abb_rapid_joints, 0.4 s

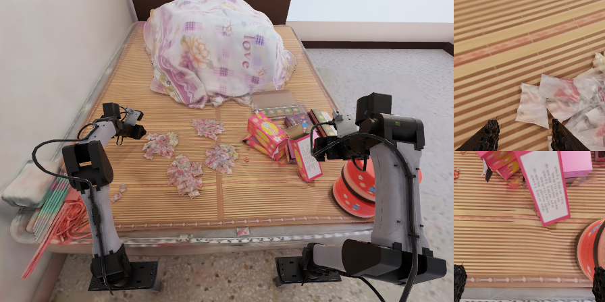R joints -13 77 99 -85 -5 -13, 273 -354 310, 47 -1 -88, 1 -100 2, 94. L joints 12 140 118 -31 22 25, 609 376 64, 61 -25 -75, -36 -93 2, 39. Camera -102 -9 801, 62 -4 -78, -3 -100 2
T_ROB_R: MoveAbsJ [-13.0,76.9,99.0,-84.6,-5.1,-12.8], vmax, fine, tool0;
T_ROB_R: g_MoveTo 94.0;
T_ROB_L: MoveAbsJ [11.9,140.5,118.2,-31.2,21.6,25.5], vmax, fine, tool0;
T_ROB_L: g_MoveTo 39.1;

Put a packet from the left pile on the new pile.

T_ROB_L: MoveAbsJ [11.7,141.1,119.2,-31.3,24.4,25.6], vmax, fine, tool0;
T_ROB_L: g_MoveTo 38.9;
